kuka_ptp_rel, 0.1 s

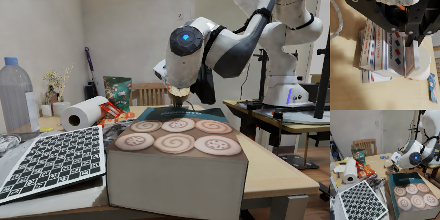R joints 46 52 -19 -86 -26 98 52, 553 145 94, -12 -81 -58, -8 -57 82, 6. Camera 694 808 230, -14 -97 -21, -99 14 -1

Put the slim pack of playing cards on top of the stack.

PTP_REL {A1 0.05, A2 0.09, A3 0.04, A4 0.44, A5 0.08, A6 -0.38, A7 -0.08}
GRIP(3.5)
